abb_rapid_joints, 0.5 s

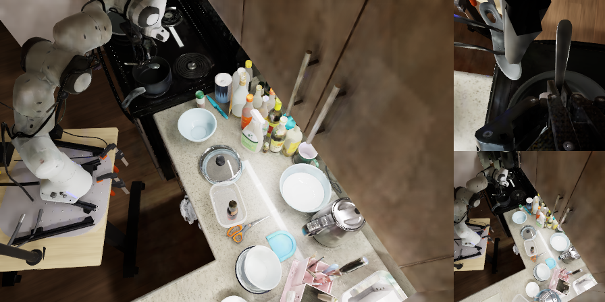R joints 36 28 20 -84 2 84 27, 314 471 167, -42 -26 -87, -50 86 -1, 9. Camera 620 -546 1185, 5 46 -88, 100 -9 2
MoveAbsJ [36.2,27.8,19.5,-83.6,2.4,84.2,26.6], vmax, fine, tool0;
g_MoveTo 9.1;

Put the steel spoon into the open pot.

MoveAbsJ [37.8,31.5,19.7,-79.8,2.4,84.0,28.4], vmax, fine, tool0;
g_MoveTo 0.0;
